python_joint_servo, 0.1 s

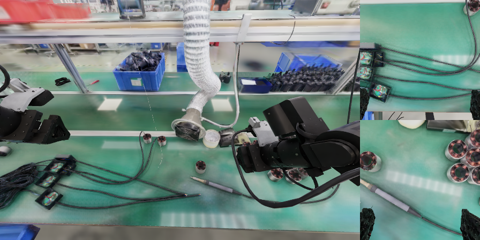R joints 20 70 66 -59 4 7, 276 -220 194, 45 10 -89, 20 -98 0, 79. L joints 11 77 98 -85 5 12, 271 352 299, 44 0 -90, -2 -100 -1, 94. Camera 51 -4 561, 73 2 -68, 2 -100 -1
right.servo_j([0.356, 1.223, 1.157, -1.024, 0.068, 0.121])
right.gripper.move(0.079)
left.servo_j([0.198, 1.346, 1.709, -1.482, 0.090, 0.202])
left.gripper.move(0.094)

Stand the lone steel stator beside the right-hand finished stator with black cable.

right.servo_j([0.549, 1.314, 1.027, -0.707, 0.182, 0.277])
right.gripper.move(0.076)
